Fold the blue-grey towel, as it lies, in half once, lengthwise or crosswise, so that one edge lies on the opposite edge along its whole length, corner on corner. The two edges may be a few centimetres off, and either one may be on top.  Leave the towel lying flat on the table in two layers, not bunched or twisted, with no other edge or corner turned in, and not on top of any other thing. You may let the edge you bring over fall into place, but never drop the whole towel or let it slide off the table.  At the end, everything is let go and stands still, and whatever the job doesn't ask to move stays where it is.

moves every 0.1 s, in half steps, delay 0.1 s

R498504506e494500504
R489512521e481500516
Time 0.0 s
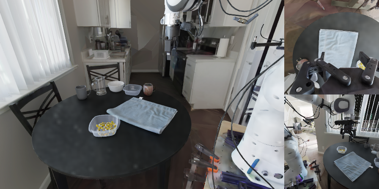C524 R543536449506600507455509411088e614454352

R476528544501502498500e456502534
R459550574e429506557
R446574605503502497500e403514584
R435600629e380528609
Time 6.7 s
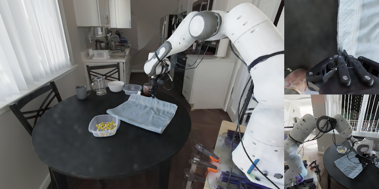C524 R525619500503600506448507415009e575493408

R500504500
R499508502
R498506504
R496506505
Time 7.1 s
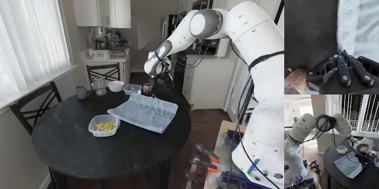C524 R525619500504600506448507415009e574492407

R496504505
R496504505
R496504505
R496504505
R496504505
R489472491506500496491
R479440478514500493491
R467408454522500488491
R459386431528502485491
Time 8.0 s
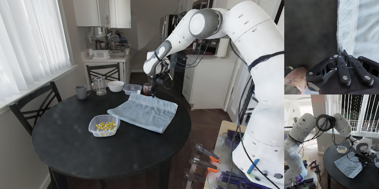C524 R523615499508599511449513415009e572490403

R459392414529502486491
R467408407527502487491
R473428407526502489491
R477448408526502489491
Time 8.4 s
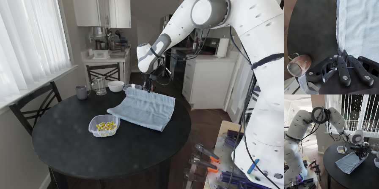C524 R514601488517595526452531418009e568481391

R476462410525502491491
R472472409523502490491
R469482407522500489491
R469490407522502489491
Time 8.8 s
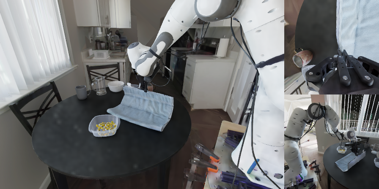C524 R507597476523589538455545423009e565477381

R471494408520502489491
R472506409517502490491
R473514413515502491491
R476522421514502493491
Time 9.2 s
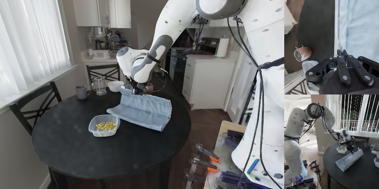C524 R500597463528584548458555428009e561476373

R477538428512504492491
R477552434509504493491
R481554445507502492491
R479560450504502495491
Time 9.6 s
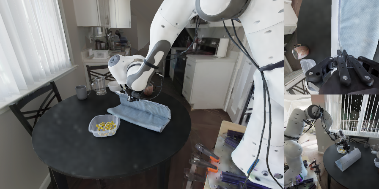C524 R495603452530580552459560431009e556479368

R475566455
R481552468
R478552469
R477554467
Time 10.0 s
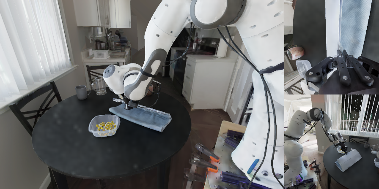C524 R492611445531579553460561432009e552483366

R475552466
R476550464
R481538473500502500520
R486528481500502500520
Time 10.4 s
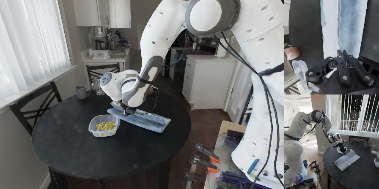C524 R489618441531578554460562433009e548486365

R491518490497502501519
R495512496497502501510
R497484497492504503513
R498460495486504507512
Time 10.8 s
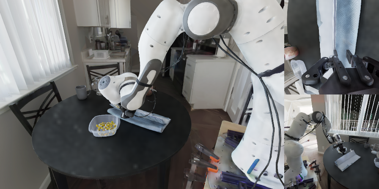C524 R488619440531578554460562433029e548487365

R500430494478504512527
R504404491468502515518
R512388492459500520533
R522382489454498522525
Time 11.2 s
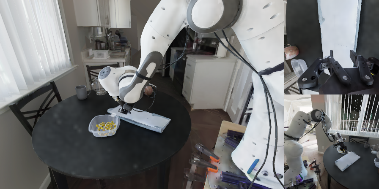C524 R485609442527584547455554429057e553482367

R526386489452496523531
R527394487452496523522
R523428481465496518513
R520460478477496510500
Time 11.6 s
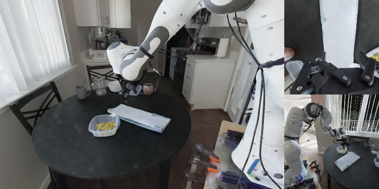C524 R487593445517594530449534421088e564473371

R515488469485494505500
R511504468487494501500
R508504471488496502500
R509500478490496503500
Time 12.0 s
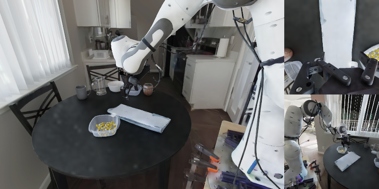C524 R488592443515595526449530419088e568470371

R508496486493498501500
R507494492
R504494495
R503496497
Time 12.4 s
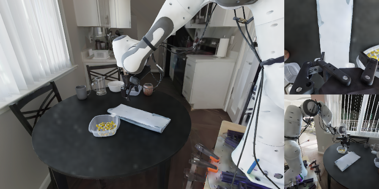C524 R489591442514596524450528418088e569470371

R501500498
hold
hold
hold
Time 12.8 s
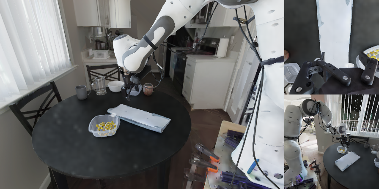C524 R489591441514596523450527418088e569469371

hold
hold
hold
hold
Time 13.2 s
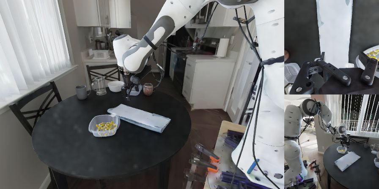C524 R489591441514596523450527418088e569469371

hold
hold
hold
hold
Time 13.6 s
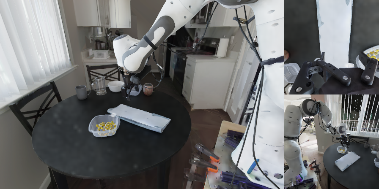C524 R489591441514596523450527418088e569469371

hold
hold
hold
hold
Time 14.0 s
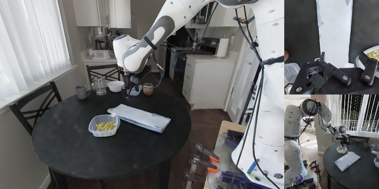C524 R489591441514596523450527418088e569469371

R497500503
R497500503
R497498503
done
